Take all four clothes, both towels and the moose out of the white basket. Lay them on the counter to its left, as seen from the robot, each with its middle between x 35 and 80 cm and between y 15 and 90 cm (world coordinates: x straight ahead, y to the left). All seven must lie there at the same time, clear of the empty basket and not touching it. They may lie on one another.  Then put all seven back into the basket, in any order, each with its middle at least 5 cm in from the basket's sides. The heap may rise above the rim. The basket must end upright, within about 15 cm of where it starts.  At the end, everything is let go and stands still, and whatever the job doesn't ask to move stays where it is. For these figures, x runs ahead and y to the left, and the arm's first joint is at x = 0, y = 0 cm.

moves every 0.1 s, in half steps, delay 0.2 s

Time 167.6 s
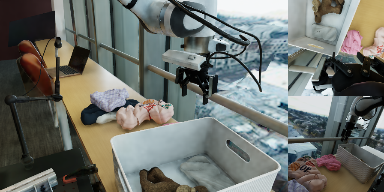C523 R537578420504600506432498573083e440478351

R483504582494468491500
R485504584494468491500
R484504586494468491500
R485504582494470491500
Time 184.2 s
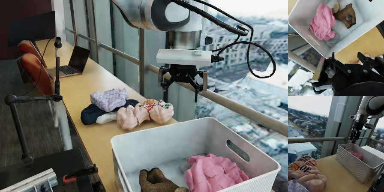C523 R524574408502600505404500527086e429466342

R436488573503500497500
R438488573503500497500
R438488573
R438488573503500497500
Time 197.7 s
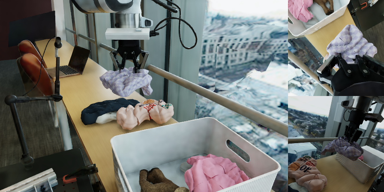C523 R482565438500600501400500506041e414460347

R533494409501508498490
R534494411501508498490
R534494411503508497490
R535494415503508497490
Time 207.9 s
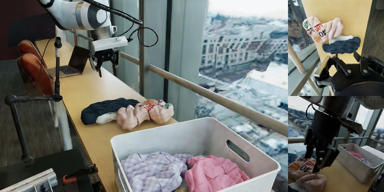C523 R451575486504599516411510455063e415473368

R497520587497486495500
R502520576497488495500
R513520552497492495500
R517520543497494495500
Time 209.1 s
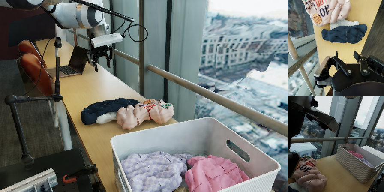C523 R442575509503598518418513444063e415488382

R523520511495498495500
R524520506495500495500
R526520504495500495500
R525522502495500495500
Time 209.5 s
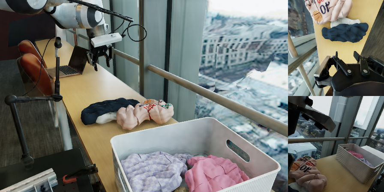C523 R441575511503598518419513443063e415490383

R525522500495500495500
R521518503
R515512503
R509504502
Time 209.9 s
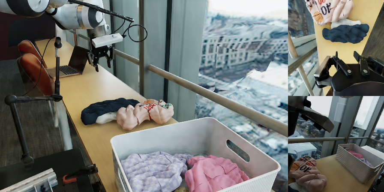C523 R443577511504599517419513442063e415491384

R504498501
R501496498
R500496498
R497498497
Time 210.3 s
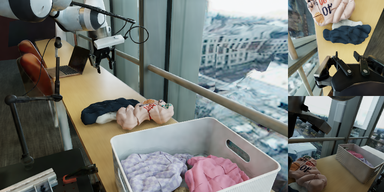C523 R444578511505599516419513442063e416494385

R497498497
R497498497
R497498497
R497498497
R497500497
R499500496
R505528488496500501500
R510556481492500502500
R517582477490498502500
R523600478488498503500
R528606479488498503500
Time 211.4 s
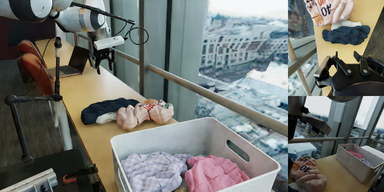C523 R444581510504599514419511442063e416494385

R528606481488496503500
R528602487490496502500
R525600494492496502500
R524600498492498502500
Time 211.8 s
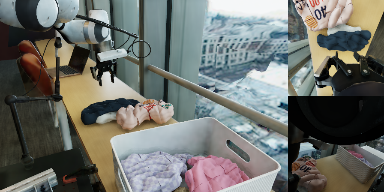C523 R447596505502600507419506441063e418500387

R522602505
R519604510
R515578513
R513562518
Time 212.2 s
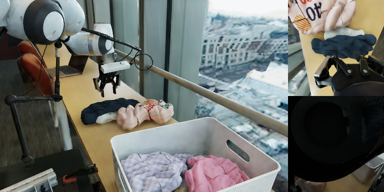C523 R448610502500600502419501441063e419508390

R512548524505496497500
R512540524507496496500
R512540524507496496500
R512536522507498496500
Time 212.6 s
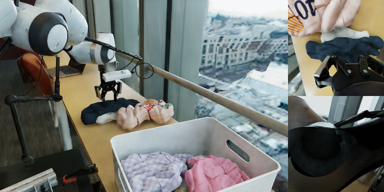C523 R449619501499600500419499441063e420514392

R512534522505498497500
R511526520505498497460
R509518520505498497460
R509514518505498497460
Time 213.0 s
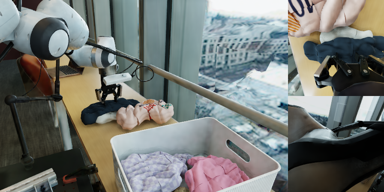C523 R449623502499600501420499441062e420517392

R509510518505498495460
R508510517505498497460
R508512515505498497470
R507512513503498497480
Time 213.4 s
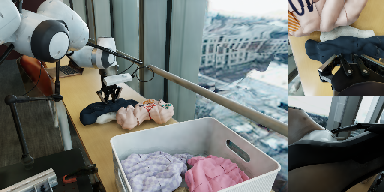C523 R449624502499600501419500441025e420518392

R506510509503498497486
R504508507502498500487
R503508505502500500488
R500506502502500500488
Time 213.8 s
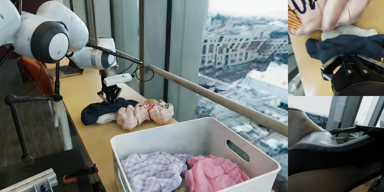C523 R450624504501600502420502440013e420519393

R500506500
R498504499
R497504497
R497502497
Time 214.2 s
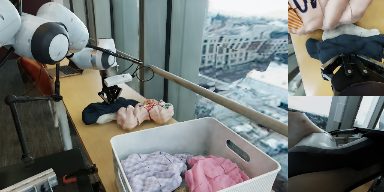C523 R451625505501600503420503440012e420520393

R497454497
R497404495502500500490
R496356493
R493316487504500499490
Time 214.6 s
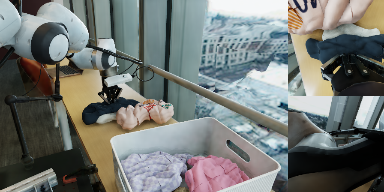C523 R451624505501600504420504440012e420519393

R488346478
R487342462
R486342452495502505490
R495330439494502508490
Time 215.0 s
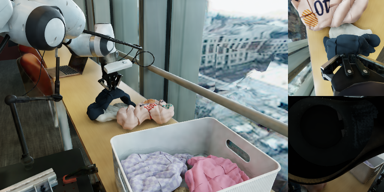C523 R452606509505599509421509439012e419509391

R496364441494502508490
R499356430492502508490
R507356418488500509490
R512344406486500510490
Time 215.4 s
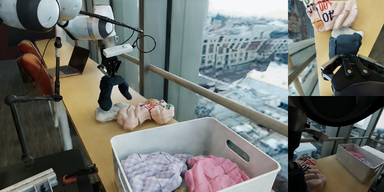C523 R454587506505599510420510440012e419498386

R505374419488498509490
R506368414488498509490
R507364410488498509490
R507366412488498509490
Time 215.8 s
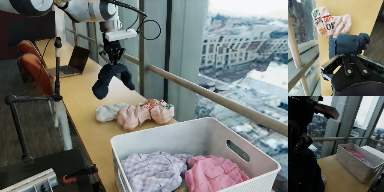C523 R459570499504600506420507441012e419490381

R508368416490498509490
R496400435492498508490
R487432454494498508490
R478458468495498505490
